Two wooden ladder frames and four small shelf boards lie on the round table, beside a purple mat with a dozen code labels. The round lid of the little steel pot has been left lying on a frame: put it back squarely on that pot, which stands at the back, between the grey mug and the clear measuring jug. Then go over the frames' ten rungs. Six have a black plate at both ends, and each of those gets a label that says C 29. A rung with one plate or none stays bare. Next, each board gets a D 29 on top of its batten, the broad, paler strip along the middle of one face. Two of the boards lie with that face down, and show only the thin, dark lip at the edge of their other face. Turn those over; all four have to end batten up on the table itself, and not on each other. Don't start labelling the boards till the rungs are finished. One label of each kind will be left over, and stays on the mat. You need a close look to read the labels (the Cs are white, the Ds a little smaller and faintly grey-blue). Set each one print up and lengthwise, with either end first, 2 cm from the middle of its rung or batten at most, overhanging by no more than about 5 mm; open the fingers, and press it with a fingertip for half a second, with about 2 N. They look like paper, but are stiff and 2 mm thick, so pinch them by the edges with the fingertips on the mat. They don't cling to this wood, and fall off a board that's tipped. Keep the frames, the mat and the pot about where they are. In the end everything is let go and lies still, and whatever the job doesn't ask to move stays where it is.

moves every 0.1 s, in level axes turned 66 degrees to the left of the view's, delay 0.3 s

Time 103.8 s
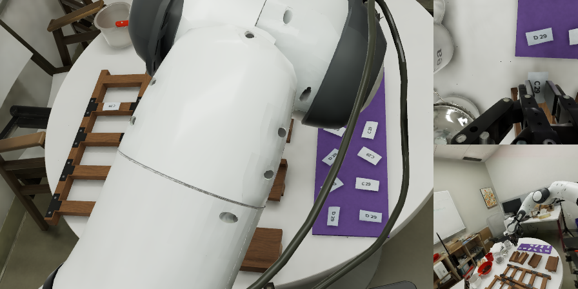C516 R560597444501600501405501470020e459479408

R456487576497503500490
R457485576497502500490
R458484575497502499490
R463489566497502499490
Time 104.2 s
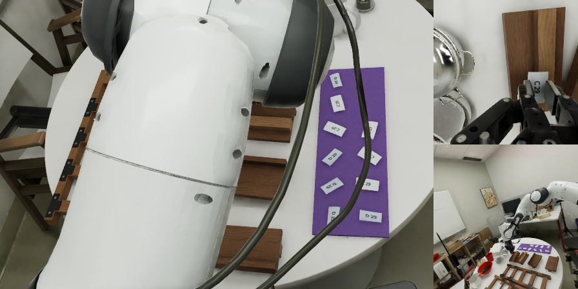C516 R548600474499600502405500470020e458477420

R468494557497503499490
R478501540497503499490
R486507527497503499490
R494510515498503499490
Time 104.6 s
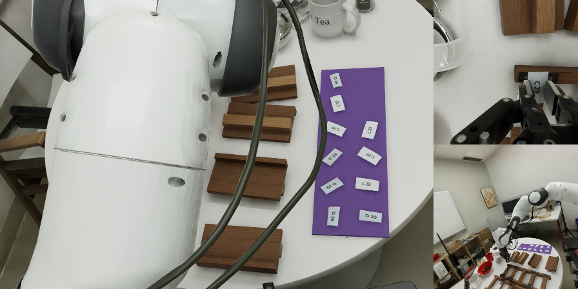C516 R536600498499600502405499469020e456477431

R497511508498503499490
R500509504498503499490
R501505503498503499490
R501501503498503498490
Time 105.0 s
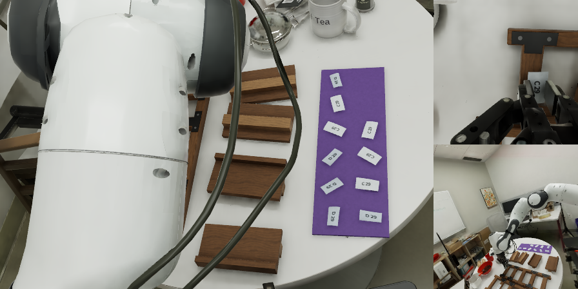C516 R532604506499600501405499469020e455480437

R501499503499502498490
R501497502499502498490
R501496501498502498490
R501495500498502498490
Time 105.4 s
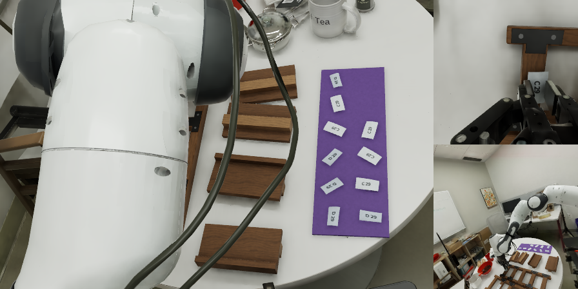C516 R532608507498600501405499470020e455483438

R501495501498502498490
R501495500498502499490
R500495500498502499490
R500495500498502499490
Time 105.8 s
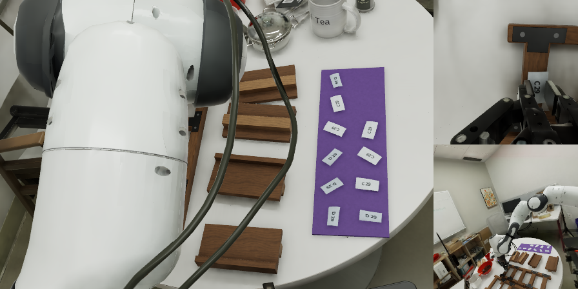C516 R532608507499600501405499470020e455484438

R499495500498502499490
R499494499498502499490
R499495499498502499490
R499495499
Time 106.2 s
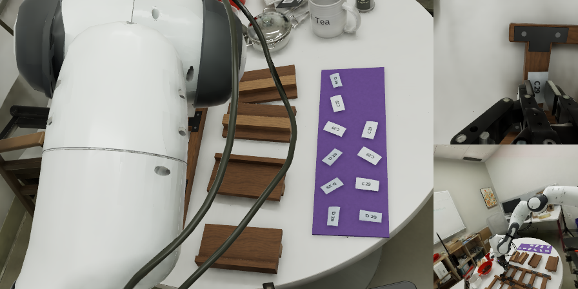C516 R532608508499600501405499470020e455484438

R499495498
R499495498
R498495498
R498495498
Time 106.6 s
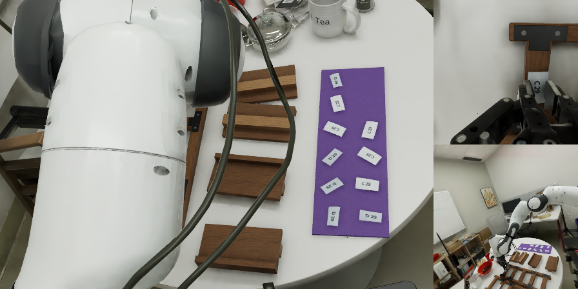C516 R532608508500600500404500471020e455484439

R498496498
R498497499
R497498499
R497499500
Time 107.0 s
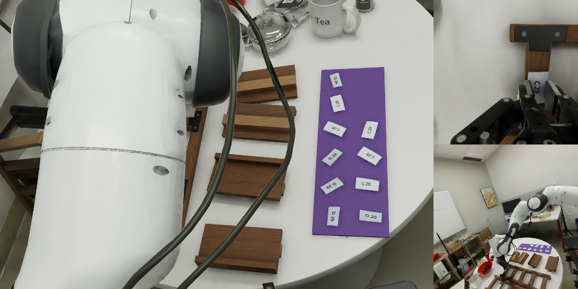C516 R532607507500600500404500472020e455484439

R497500499
R497501499
R498501499
R498500499
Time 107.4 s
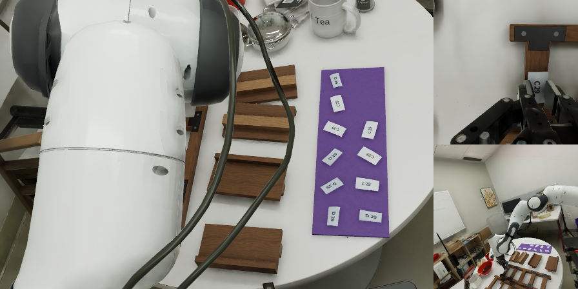C516 R532607508500600499404500472020e455483439

hold
hold
hold
hold
hold
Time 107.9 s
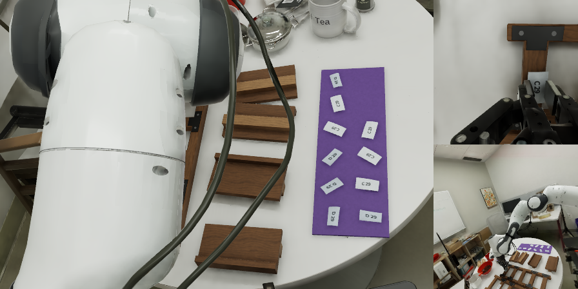C516 R532607507500600499404499471020e455483439

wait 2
R502502500
R504503499
R504503499
R503503499
R503503500500500500514
R502503501500500500513
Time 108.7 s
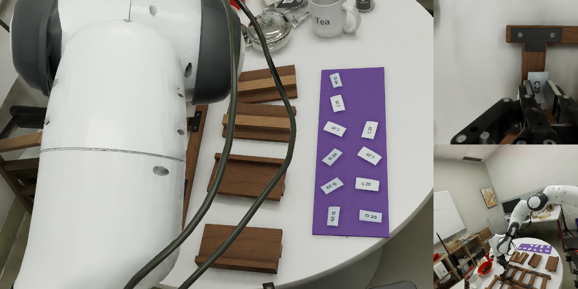C516 R532607507499600499404499472020e455483438

R502503501500499500513
R502502502
R503500502
R504498502
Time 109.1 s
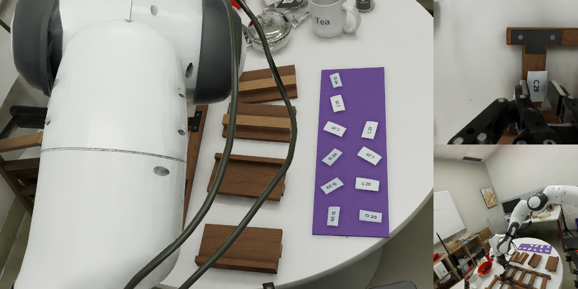C516 R532607506499600499404499472034e455483438

R510498505
R516497507
R518498509
R518502510
R513507510
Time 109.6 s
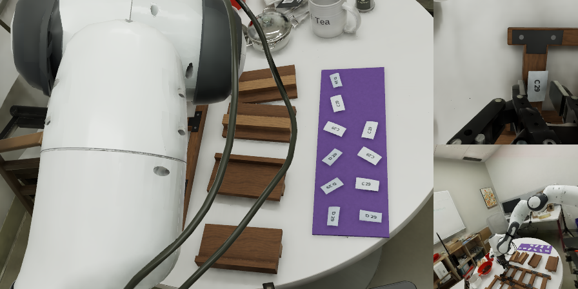C516 R533606506500600499404500472034e455483438

R508510509
R505510508
R504508506
R503505506
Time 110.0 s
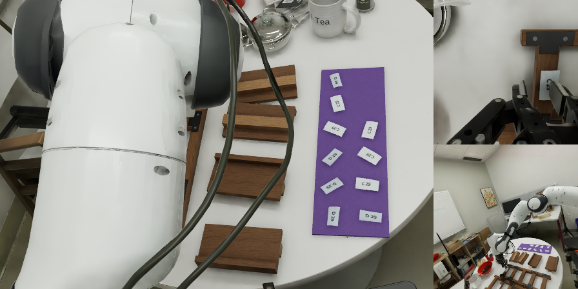C516 R536605507501600499404500473034e455485439

R503504505
R503503505
R503503506
R503502505
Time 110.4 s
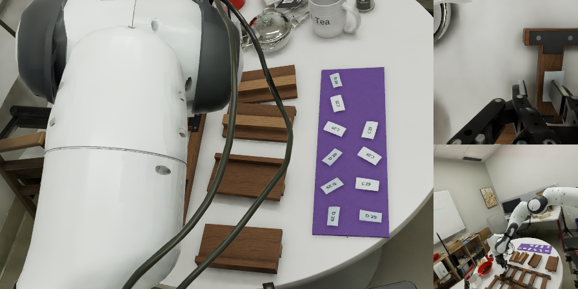C516 R537606508500600499404500472034e455487440

R503501503
R503500501
R502499499
R501498499
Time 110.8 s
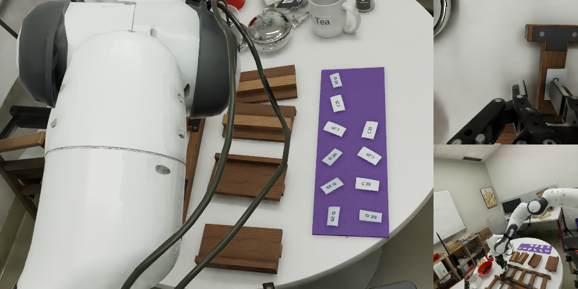C516 R537607509499600499404499471034e455489441

R499499499
R499499499
R498499498
R498499498
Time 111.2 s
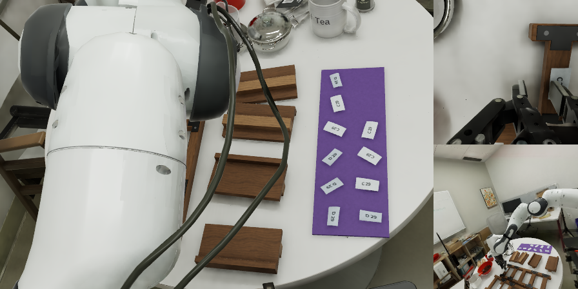C516 R538607509499600499404499471034e455490441

R498499498
R498499498
R498499498
R498500498
R498501498
R498502498
R498502498
R499503498
R500503498
R500504499
R501504499
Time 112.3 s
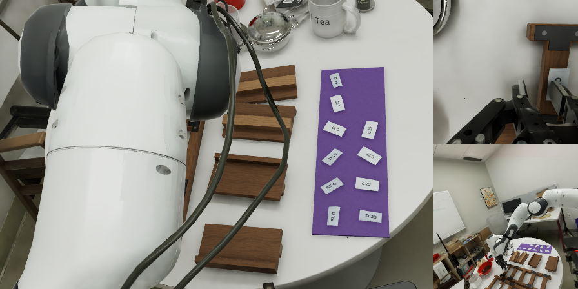C516 R537608509499600499404499471034e455490441

R501504500
R501504500
R501504500
R501504500
R501503500
R501501500
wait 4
R500496500
R499492499
R499483499
R499475499
